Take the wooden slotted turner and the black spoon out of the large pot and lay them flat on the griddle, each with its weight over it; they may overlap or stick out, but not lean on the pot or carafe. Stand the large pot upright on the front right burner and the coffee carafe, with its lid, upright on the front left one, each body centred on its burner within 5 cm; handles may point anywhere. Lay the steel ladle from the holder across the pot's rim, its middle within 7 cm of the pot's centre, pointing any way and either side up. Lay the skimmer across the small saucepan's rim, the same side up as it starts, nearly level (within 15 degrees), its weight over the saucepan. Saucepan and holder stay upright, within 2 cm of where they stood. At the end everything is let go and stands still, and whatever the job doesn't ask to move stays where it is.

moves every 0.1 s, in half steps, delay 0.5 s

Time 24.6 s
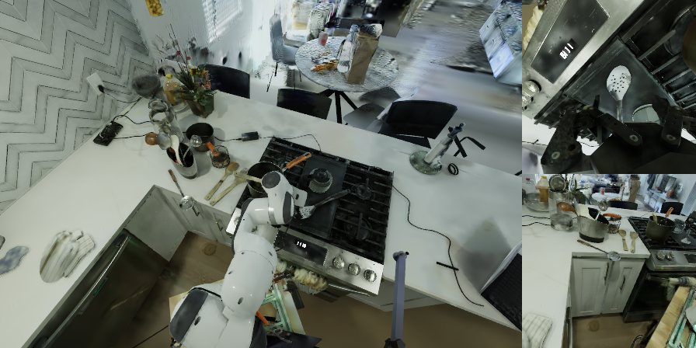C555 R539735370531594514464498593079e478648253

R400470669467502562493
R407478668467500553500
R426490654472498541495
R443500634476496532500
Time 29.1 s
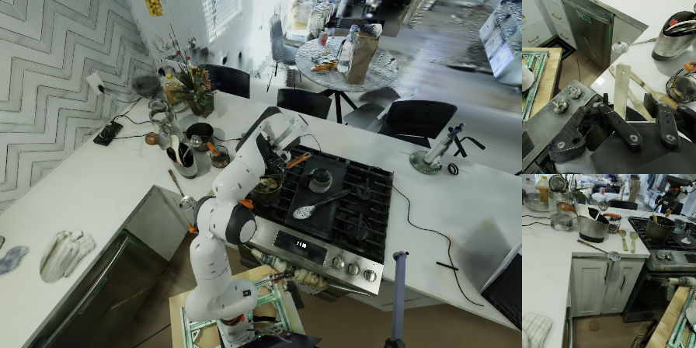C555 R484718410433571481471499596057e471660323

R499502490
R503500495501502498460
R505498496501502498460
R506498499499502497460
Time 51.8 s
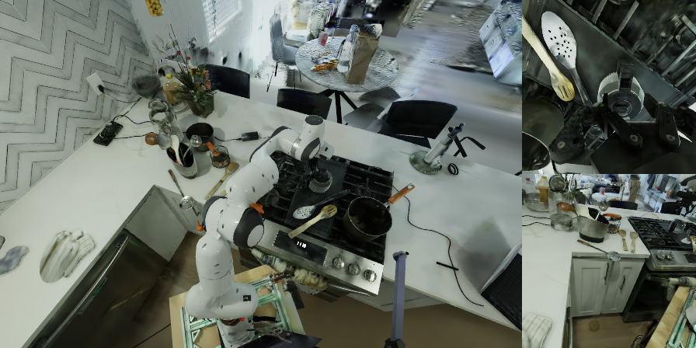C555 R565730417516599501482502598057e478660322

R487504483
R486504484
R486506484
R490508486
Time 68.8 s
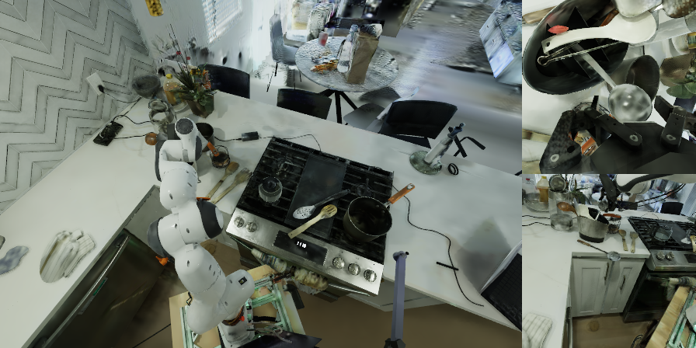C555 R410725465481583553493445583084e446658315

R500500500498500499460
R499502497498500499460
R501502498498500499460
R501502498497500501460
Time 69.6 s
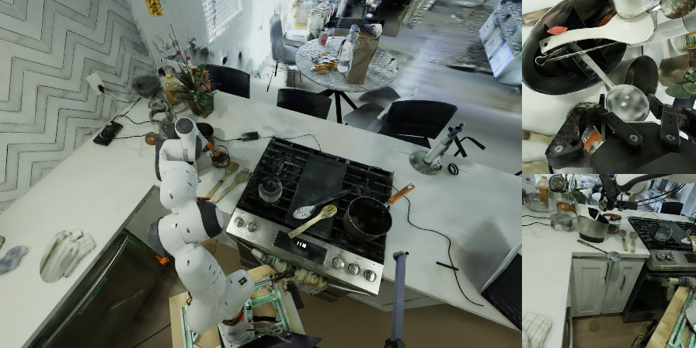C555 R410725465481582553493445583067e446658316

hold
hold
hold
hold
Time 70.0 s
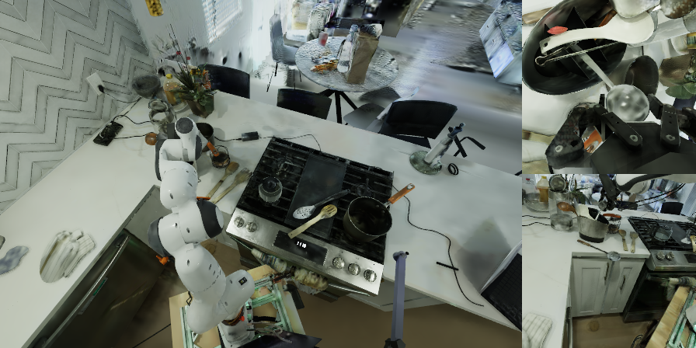C555 R410725465481583553493445583067e446658316

R508488503
R516476505
R536440518
R553404528
R570366539
R580344545
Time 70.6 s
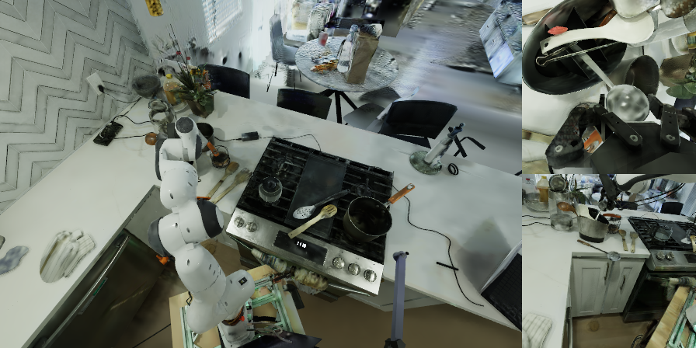C555 R410725465481583552493446584067e446658316

R584336547
R584338550
R589370531502492497490
R593400513500486493490
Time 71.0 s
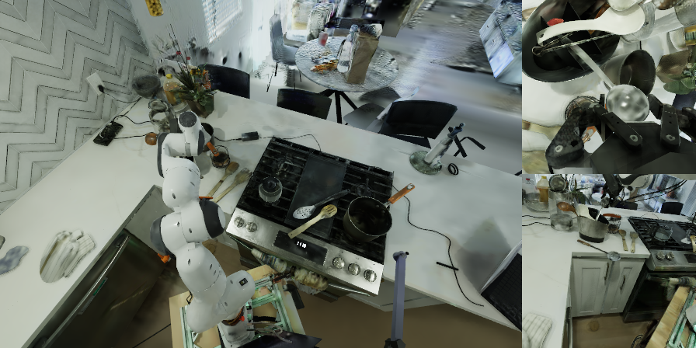C555 R415718467481584551493447584067e448658317

R606446474494472491490
R618476439490464489490
R627496412486454489490
R631502391485450491490
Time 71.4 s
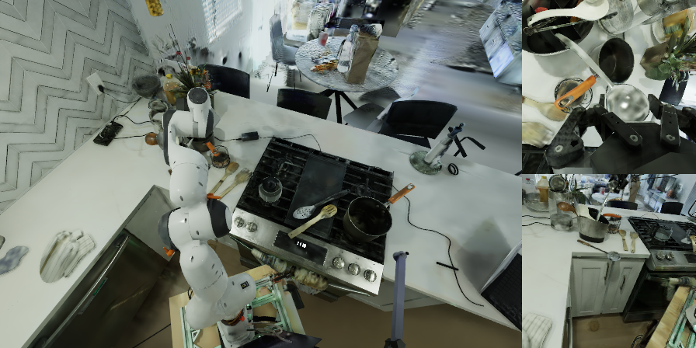C555 R429694471479584551493447585067e453659319

R629502375484448492490
R628504370483446494490
R625508366481446493490
R626510369481444493490
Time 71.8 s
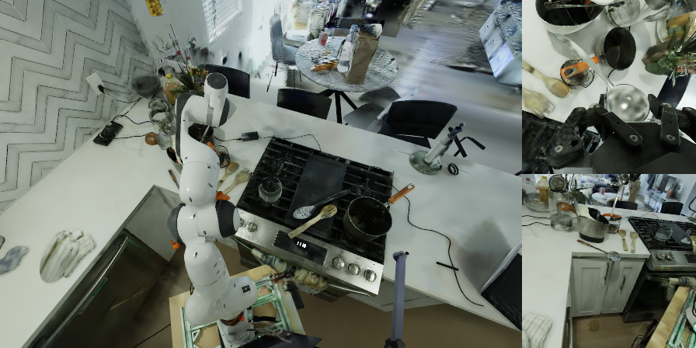C555 R446687467476587543479452585067e459659321

R630512374482444491490
R634510378481444488490
R638510383482444487490
R643510386482446484490
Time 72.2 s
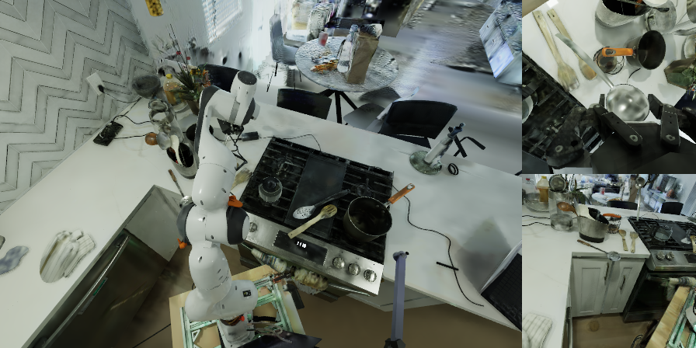C555 R468687450471592526454462580067e466657318

R647514391481446481490
R651516393479446480490
R652516394479444480490
R652514394479446480490
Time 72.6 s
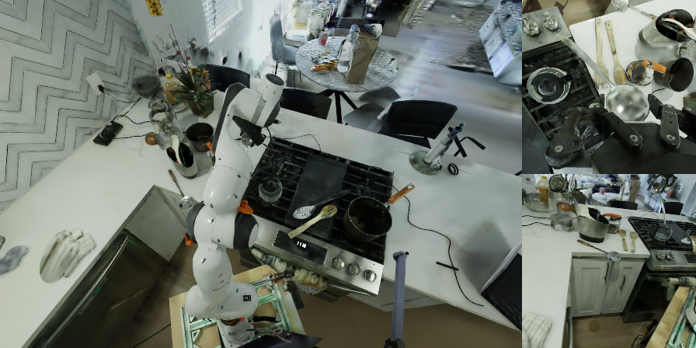C555 R487689429467594507430471565067e473656316

R653514393479446480490
R653512390479446480490
R655512391479446480490
R655516391480448483490
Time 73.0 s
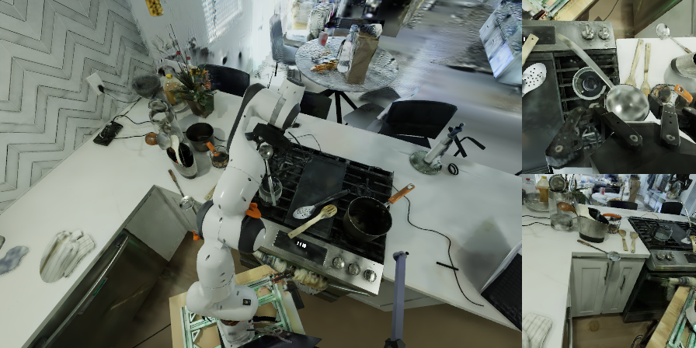C555 R507691410472595488412480544067e479657317

R657524395479448485490
R663532401480446483490
R667540413483446482490
R667546420483444482490
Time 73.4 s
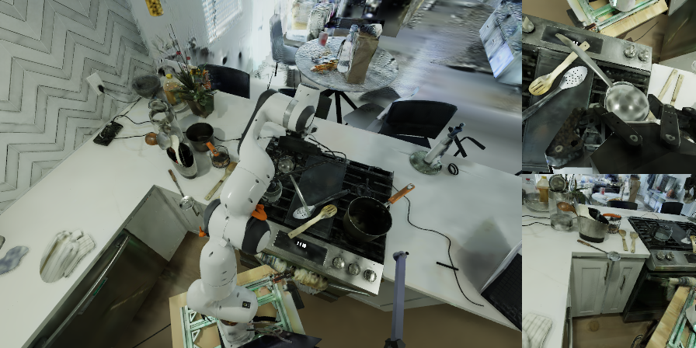C555 R529694393484595472402489518067e483658317

R669552433482442484490
R671558441482442484490
R664562451483442485490
R661562461484444483490
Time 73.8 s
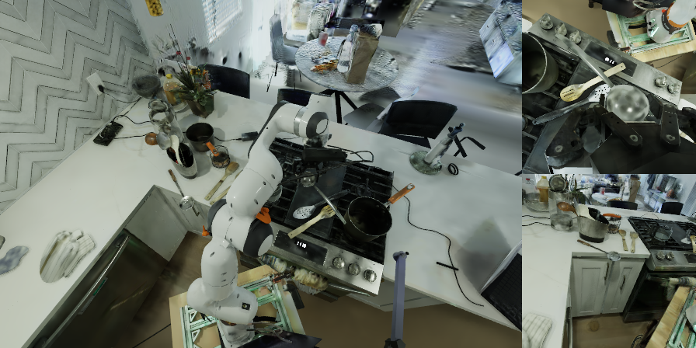C555 R553698378498591459401494492067e485658316

R636558471486452484490
R614552479488460485490
R577540489491470488490
R553530498496478488490
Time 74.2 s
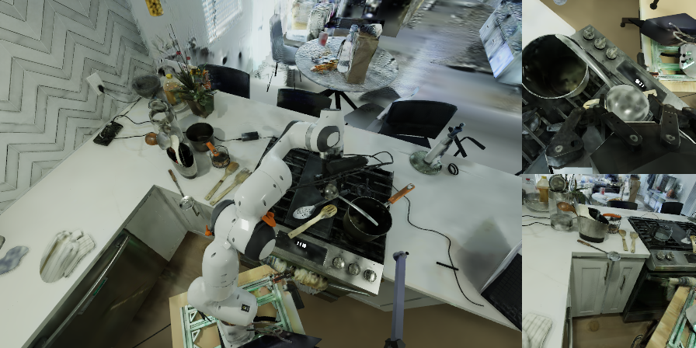C555 R577706368515586452406497465066e487658315

R531512503497486489490
R521500504499490490490
R518490504500492488490
R517488506502492489490
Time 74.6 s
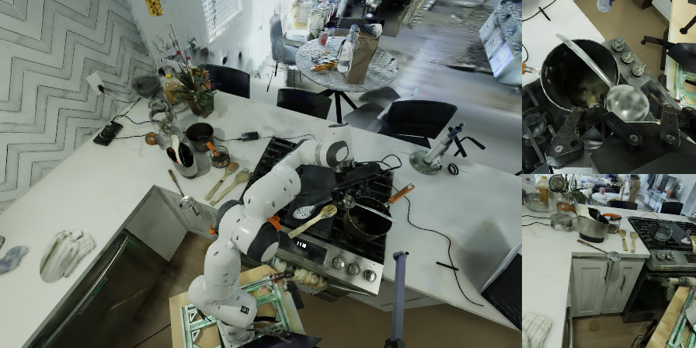C555 R596716362528582451416496446066e490659314

R517488506502492489490
R516490505502492489490
R511492502501494491490
R503494499500496496490
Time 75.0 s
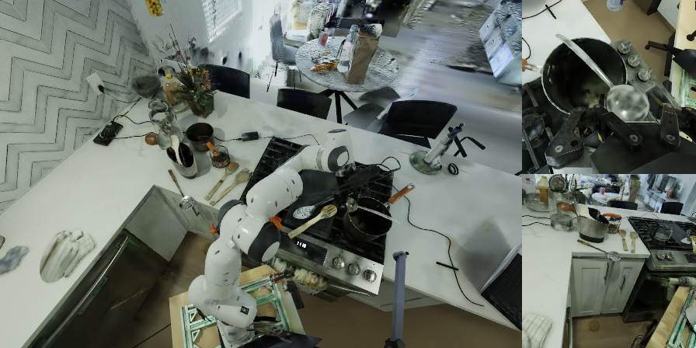C555 R599720362530581450418495443066e491659315

R496494500
R496496500
R496496500
hold
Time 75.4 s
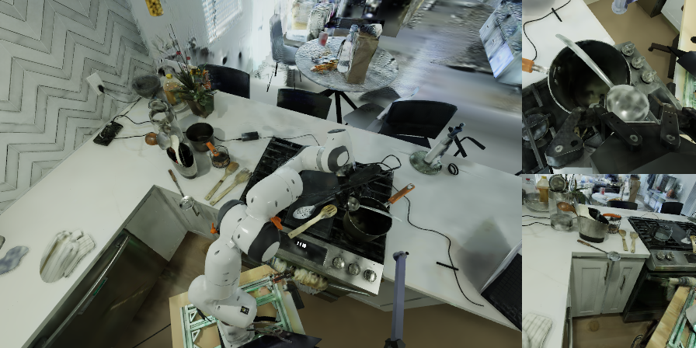C555 R602720362534580451419498441066e491659315

hold
hold
hold
hold
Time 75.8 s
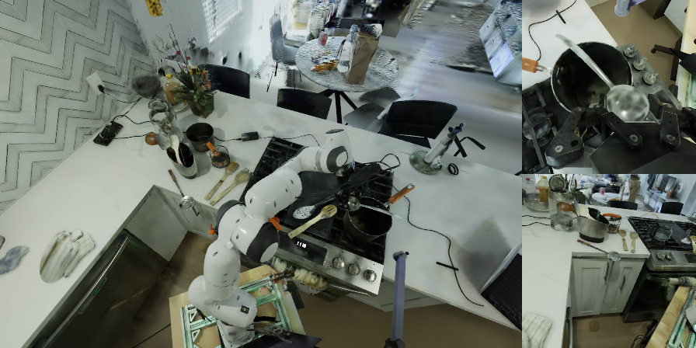C555 R602719362535580452420499440066e490658314

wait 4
R502512501497500498490
R502522501494500499490
R502536501491500499490
R502546504488500500490
R504544505491500499490
R504538505494500499490
R505522503
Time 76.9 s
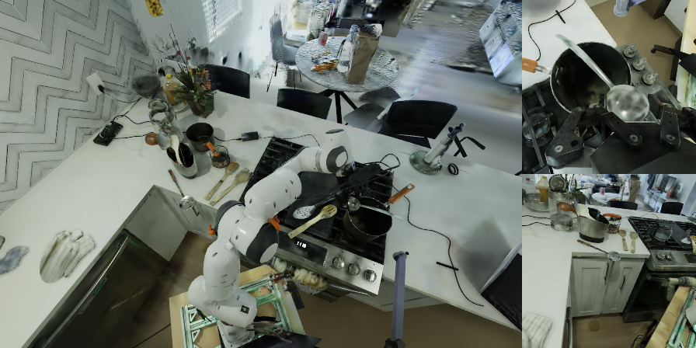C555 R601719362535580451420498440066e490658314

R503510502
R503504502
R503502502
hold
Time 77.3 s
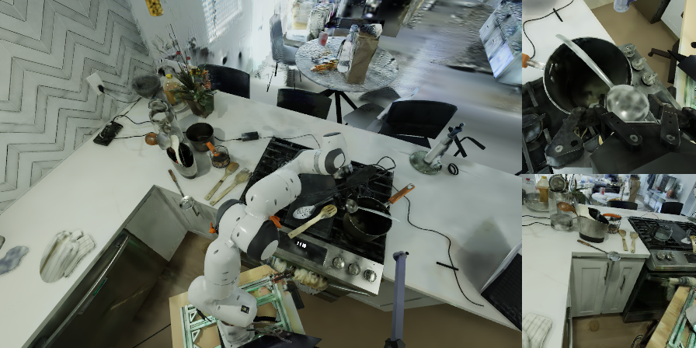C555 R601725362535578448421495439066e490659316

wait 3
R502502501498500499519
R502502501500500500519
R502502501500500500519
R499502502499500502512
hold
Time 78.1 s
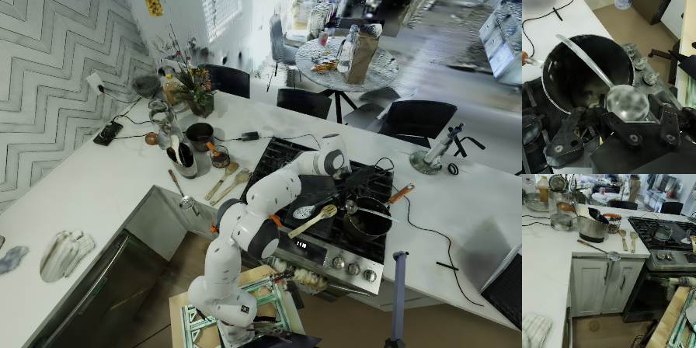C555 R601727362536577447421495439066e490660317

hold
hold
hold
hold
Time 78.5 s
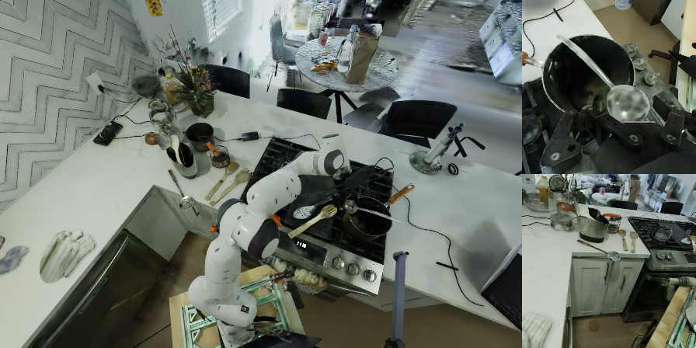C555 R601727362536577447421496439084e490660317

hold
hold
hold
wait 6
R498486503
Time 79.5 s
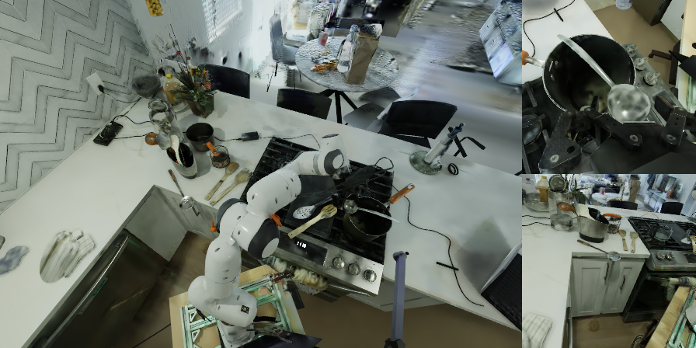C555 R601727363536577447421495439085e490660317

R495474509
R484446518
R474424526
R446438530507500504500
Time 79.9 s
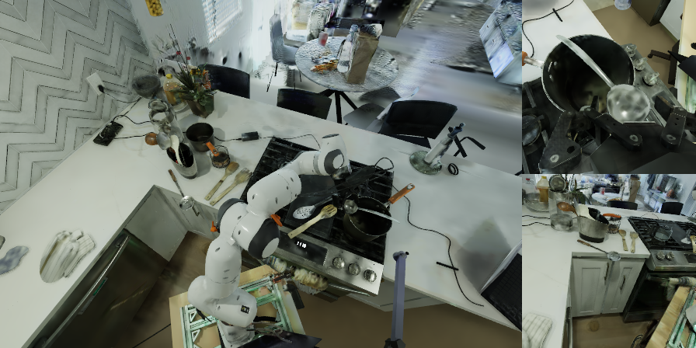C555 R601727362536577446420495440085e490660317

R419460532512500507500
R379494531519500512494
R349514527524502515494
R323532520528504515492
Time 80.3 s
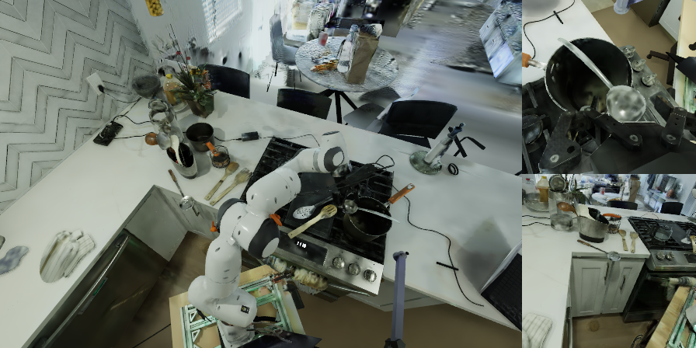C555 R600722363535576446420495440085e490660317

R307540512530504516500
R300546508532504517494
R301548506533504518500
R304552508536504518494
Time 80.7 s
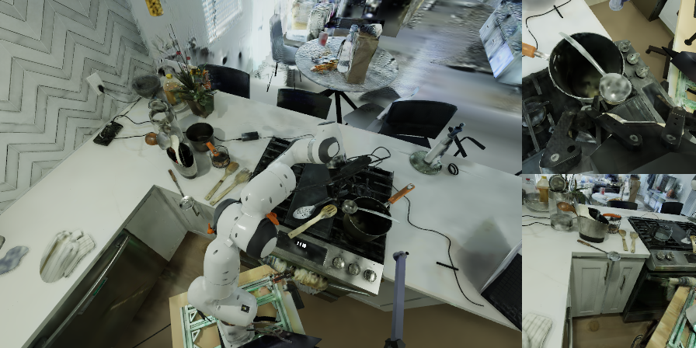C555 R591716370533580450421494439081e487658315

R307554508536504518500
R308554506536504518493
R308554506536504518500
R310554507538506519493
